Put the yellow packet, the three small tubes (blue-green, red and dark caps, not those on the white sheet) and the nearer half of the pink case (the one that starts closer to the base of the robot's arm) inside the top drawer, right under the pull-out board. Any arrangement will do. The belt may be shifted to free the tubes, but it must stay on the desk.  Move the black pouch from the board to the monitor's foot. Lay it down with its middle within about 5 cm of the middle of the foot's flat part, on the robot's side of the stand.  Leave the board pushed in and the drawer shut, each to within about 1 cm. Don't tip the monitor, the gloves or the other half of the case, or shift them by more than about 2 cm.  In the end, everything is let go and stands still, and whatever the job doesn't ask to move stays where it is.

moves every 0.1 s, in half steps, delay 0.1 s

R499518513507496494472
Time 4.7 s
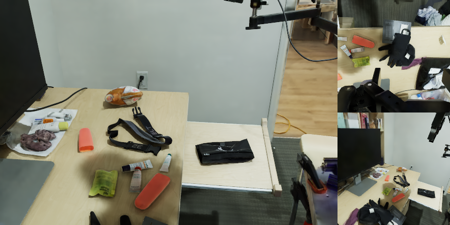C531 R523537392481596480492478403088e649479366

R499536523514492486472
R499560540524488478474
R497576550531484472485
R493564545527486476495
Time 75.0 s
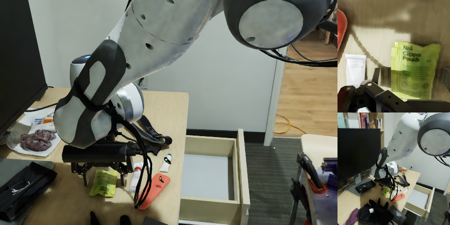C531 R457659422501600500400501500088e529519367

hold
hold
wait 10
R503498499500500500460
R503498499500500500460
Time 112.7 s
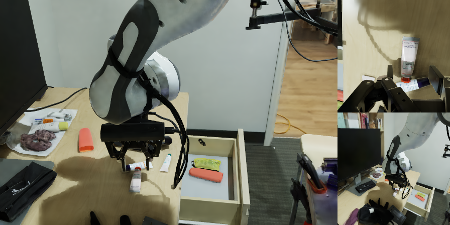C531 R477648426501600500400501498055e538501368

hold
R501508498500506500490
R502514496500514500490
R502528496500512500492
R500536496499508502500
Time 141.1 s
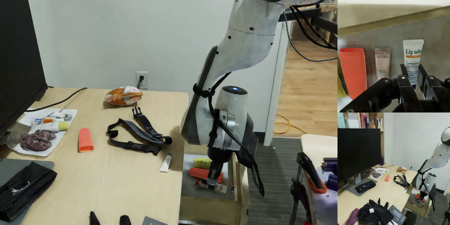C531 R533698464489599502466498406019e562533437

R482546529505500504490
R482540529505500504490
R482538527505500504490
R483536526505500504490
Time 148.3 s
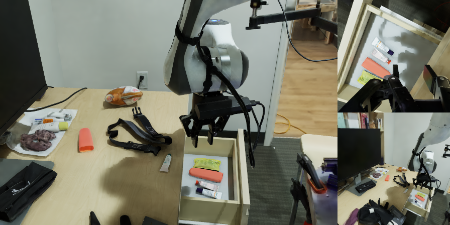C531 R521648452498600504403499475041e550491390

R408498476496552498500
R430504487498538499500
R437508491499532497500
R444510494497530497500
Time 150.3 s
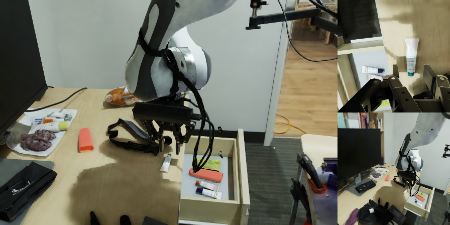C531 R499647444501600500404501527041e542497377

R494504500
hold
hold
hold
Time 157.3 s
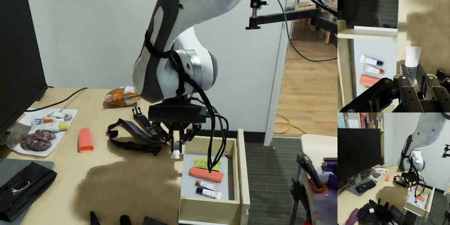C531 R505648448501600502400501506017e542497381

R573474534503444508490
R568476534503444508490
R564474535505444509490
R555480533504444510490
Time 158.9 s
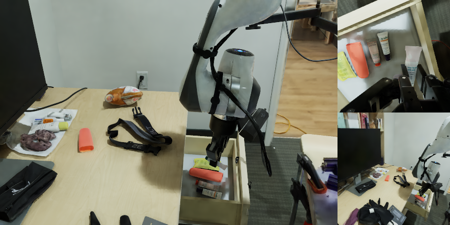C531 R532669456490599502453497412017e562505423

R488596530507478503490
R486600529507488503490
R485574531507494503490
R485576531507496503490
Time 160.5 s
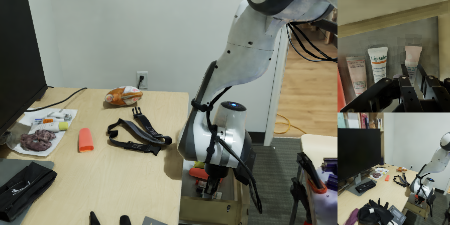C531 R530705456487599501464497407017e563542439

R496518526506498500490
R497514523507496499490
R499510519507496499490
R500508517505496498490
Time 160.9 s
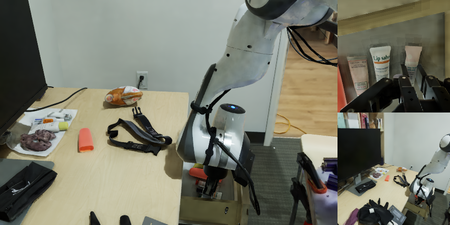C531 R529707457487599503463498407017e563544439

R500506517505496498490
R500504515505496498490
R500504515505496498490
R501504513504496500490
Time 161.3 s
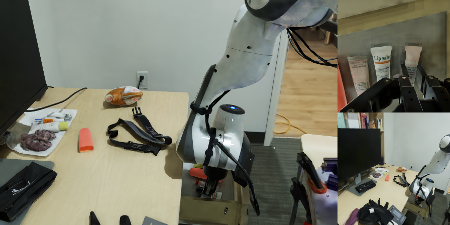C531 R529708458487599503464498407017e563544439

R501502513
R502500512
R503498510
R501496507
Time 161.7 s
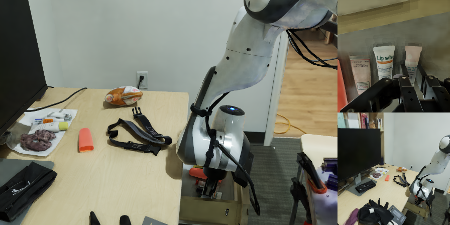C531 R529709459487599504465499406017e562545439

R500496504
R499496502
hold
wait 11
R500496500500500500519
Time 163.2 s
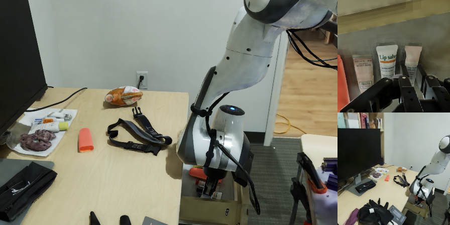C531 R529708459487599505465500406017e563545439

R501496498500500500519
R501498498500500500519
R501498498500500500511
hold
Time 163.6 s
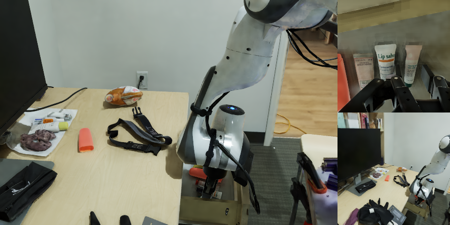C531 R529708460487599505465500406036e563545439

hold
hold
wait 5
R501470498
R504440500
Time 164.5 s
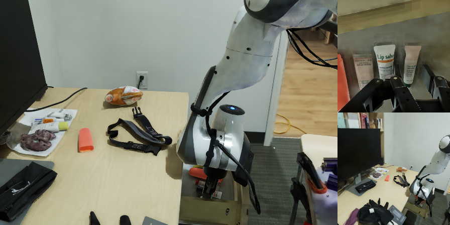C531 R529708459487599505465500406036e563544439

R515404506497500501500
R527378513495498502500
R548362524490498503500
R564358528485494505500
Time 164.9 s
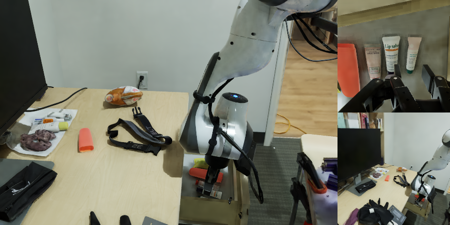C531 R531697462486599506466501406036e566534439

R576382531485492505500
R585408530485490505500
R588434527485490505500
R561462514488490504500
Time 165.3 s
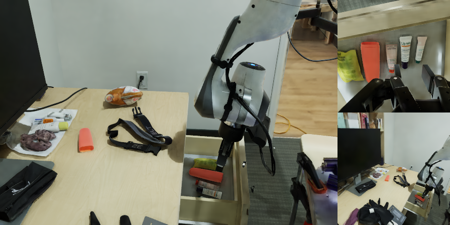C531 R541680469484599501467496406036e576517439

R560482516490490504500
R561494520490490504500
R573500528490490504500
R557500525492492503500
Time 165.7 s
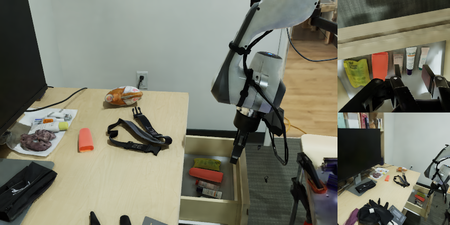C531 R551676472482598497469492405036e585512440

R561500531491492505500
R561502536491490505500
R571506544491490507500
R553506539491492505500
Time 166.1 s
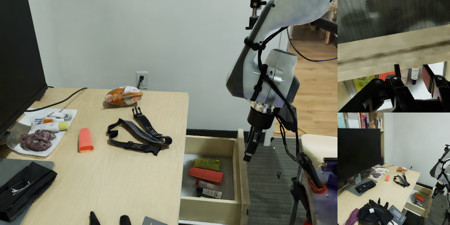C531 R562677475481598493471488405036e592511441

R539532536490492509500
R525558530489492511500e537560530
R517582528489492511500
R509608525489494511500
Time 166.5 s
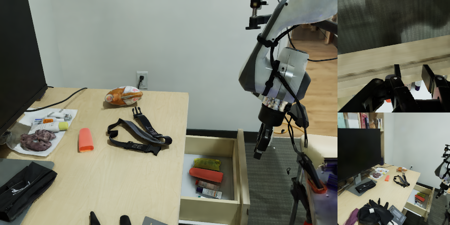C531 R571679479478597488474483405036e599515444

R500622522490496513500
R494614521491496511500
R481594520494496510500
R469572522494496510500
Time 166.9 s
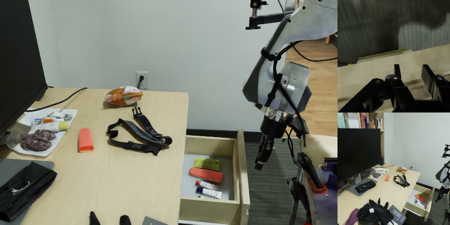C531 R572693479475595484475478406036e603526448

R460550523494496509500
R457534521496496509500
R453528520497496507500
R453524515495496507500
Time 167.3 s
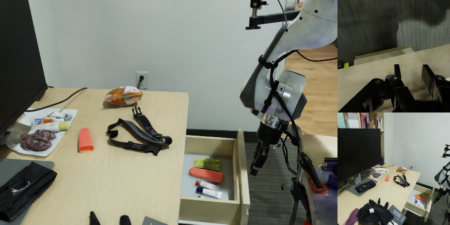C531 R568697480472595483475476406036e603532449

R439526512490500509500
R426526511485504511500
R409526512481510514500
R390528511478514517500
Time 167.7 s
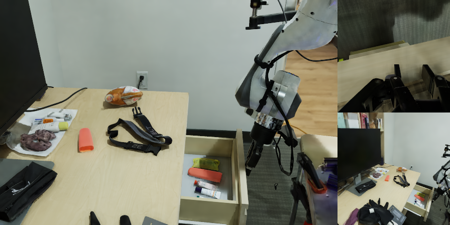C531 R563697481469593479476471407036e601534450

R388528510478514517500
R378528508477518519500
R374528507478520523500
R385528507480520522500
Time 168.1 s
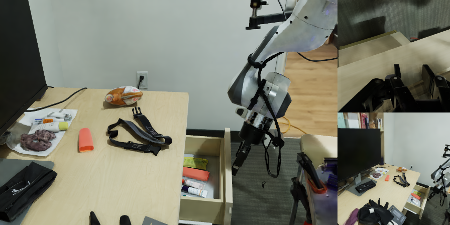C531 R551698481461588473473461412036e600538450

R383528506485524526500
R379528507487530531500
R396526507490526530500
R393524508493530534500
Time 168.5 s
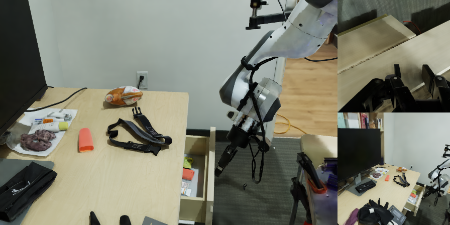C531 R537700481450582471469452418036e600545451

R392526510494532536500
R405524511496528531500
R399526510500526537500
R392526510503524540500
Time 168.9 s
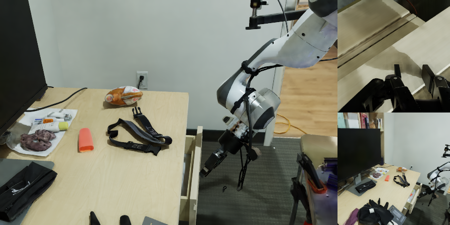C531 R525700480437573476466445424036e605553451

R405524511505520536500
R401526509506522539500
R397528510507522542500e497610475
R409528511505520535500e484594476
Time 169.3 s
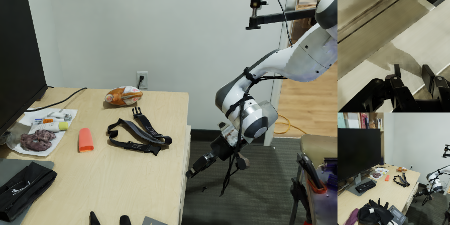C531 R513701480424562482469440426036e609564449

R415528508506518533500
R419524508504516532500
R437522507503512525500
R448520507503510519500
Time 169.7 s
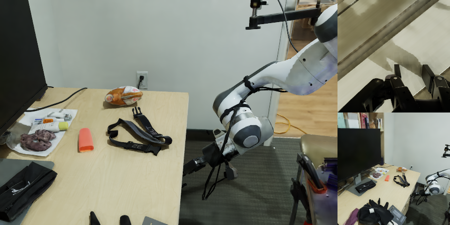C531 R503702481415551489472438427036e608573447

R454520507502506512500e441524491
R452520506503504508500e429514493
R451520508
R461518506
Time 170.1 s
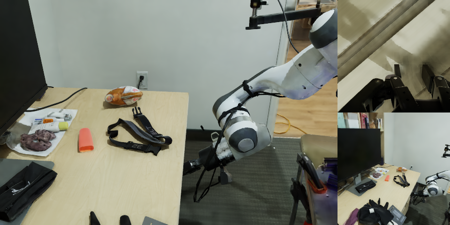C531 R498702481412546493473436428036e605575446

R465516505
R471516503e435500495
R473518502e433498494
R500500500500500500500
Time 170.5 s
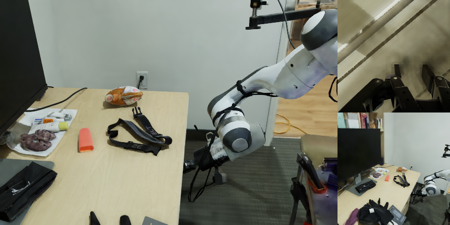C531 R495703482412546493472436428036e600575446

hold
hold
hold
R500502496
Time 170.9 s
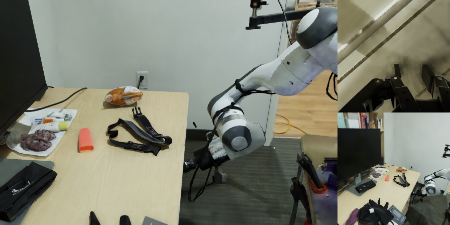C531 R495702483412546494472436428036e598573446

R499506493e524522495
R499508493e528524494
R499506497
R500506504497506501500
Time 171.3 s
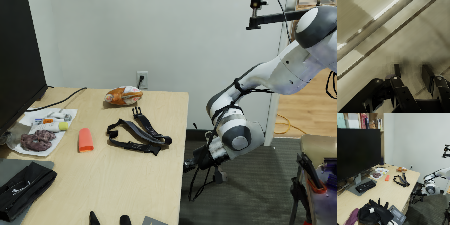C531 R495702481412547491474437427036e598573447

R501506507497506501500
R501504507
R500502506
R500500504
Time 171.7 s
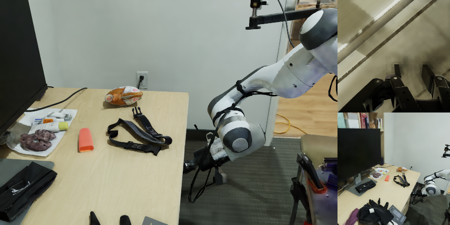C531 R495702481412546493473436428036e600575446

hold
hold
hold
hold
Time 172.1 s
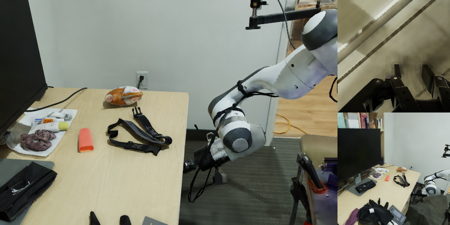C531 R495702482411546493472436428036e601576446

hold
R527496498502494496540
R546492497502492496540
R562488497502490494540
R567482495502490496539e512442518
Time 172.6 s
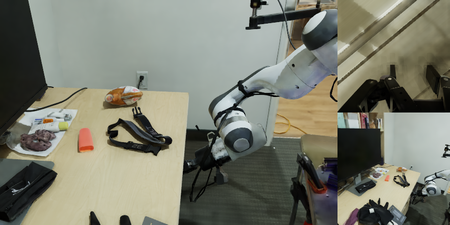C531 R498703482412547493472438427058e602575446

R562476491502488496530e505436519
R553474487501488498521
R541472489503488499511
R531474489503490499500
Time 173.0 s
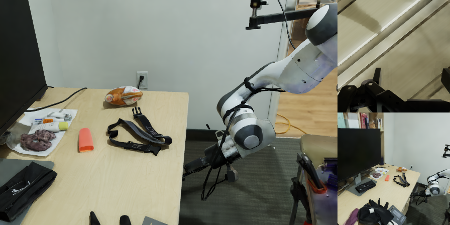C531 R505703483413549490473438426087e604571447

R527476487502492501500
R526478489502492501500e485454511
R526478489502492501500e483454510
R527478492502492501500
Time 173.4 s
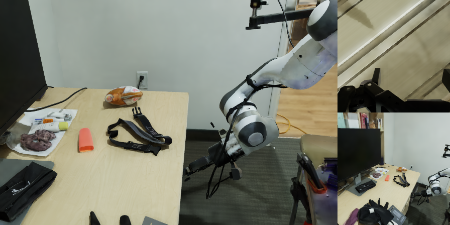C531 R509702482414550488474438426088e605568448

R517478494502494501500
R511480494
R505482493
R503484493
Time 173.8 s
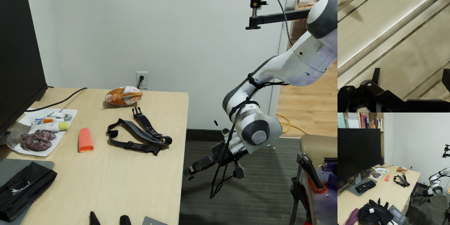C531 R511701482415550487475438425088e605566449

R503484493
R504484495
R503486497
R503488499
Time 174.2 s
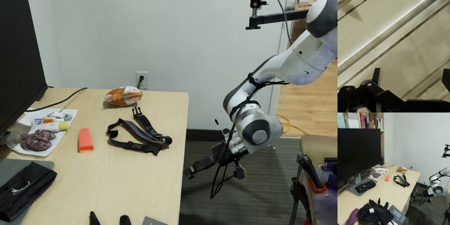C531 R511700481414550487476438425088e604565449

R501492498
hold
hold
R501504498
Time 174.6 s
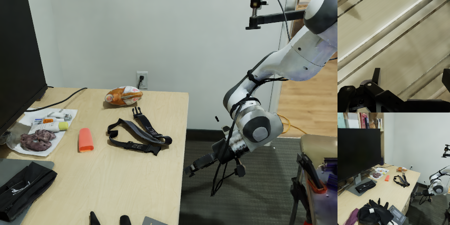C531 R512699481415550486477439424088e603562450

R500504500
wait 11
R498502504
R498502504
hold
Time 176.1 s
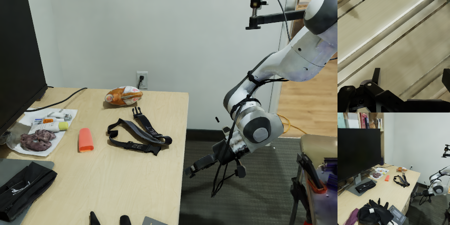C531 R512699481415550486477439424088e603562450

hold
hold
hold
hold
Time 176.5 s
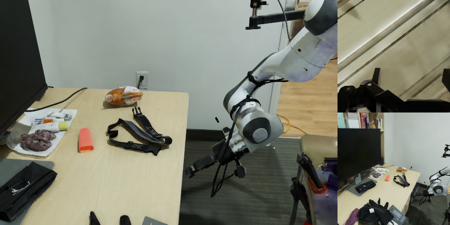C531 R511699481414550486476439424088e603563449

hold
hold
hold
hold
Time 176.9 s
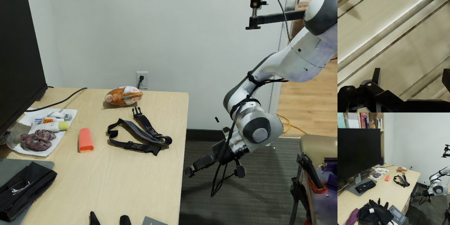C531 R511699481414550487476439425088e603563449

hold
hold
hold
hold
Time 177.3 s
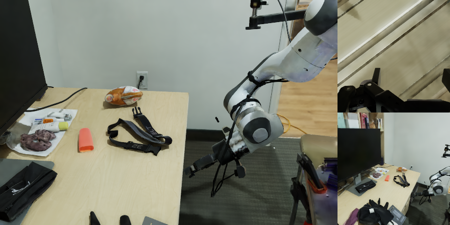C531 R512699481414550487476439425088e603563449

hold
hold
hold
hold
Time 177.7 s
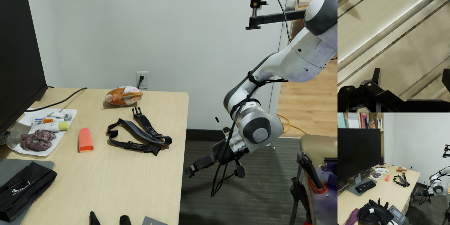C531 R511699481414550487476439425088e603563449

done
